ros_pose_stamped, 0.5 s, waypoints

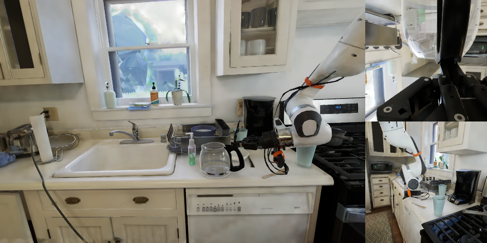R 601 97 154, 73 65 -22, -66 75 1, 13. Camera 49 677 453, 85 -47 -23, -49 -87 -4
pose: {position: {x: 0.6009, y: 0.0966, z: 0.1541}, orientation: {x: -0.276, y: 0.732, z: 0.225, w: 0.581}}
gripper: {position: 0.0133}

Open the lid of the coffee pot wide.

pose: {position: {x: 0.6010, y: 0.0983, z: 0.1547}, orientation: {x: -0.280, y: 0.730, z: 0.226, w: 0.580}}
gripper: {position: 0.0000}
